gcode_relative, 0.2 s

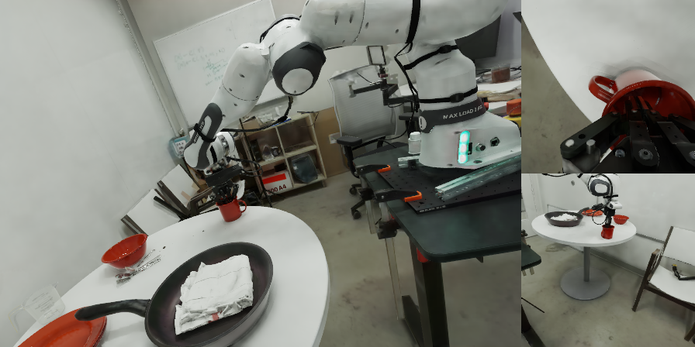R 697 -218 45, -1 -1 -100, 88 47 -2, 5. Camera 351 672 445, 19 -93 -31, -95 -10 -30

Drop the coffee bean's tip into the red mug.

G91 G1 X0.0 Y0.0 Z0.0 A0.0 B0.2 C0.0 S18.5
